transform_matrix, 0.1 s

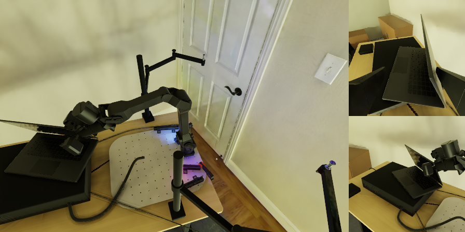R 502 12 283, 87 -21 -44, -23 -97 1, 86. Camera 188 555 870, -14 -68 -71, -98 21 0
matrix: 0.432 -0.232 0.871 0.502 -0.097 -0.973 -0.212 0.012 0.897 0.007 -0.443 0.283; gripper: 0.086

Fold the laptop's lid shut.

matrix: 0.507 -0.164 0.846 0.519 -0.081 -0.986 -0.143 0.062 0.858 0.004 -0.513 0.246
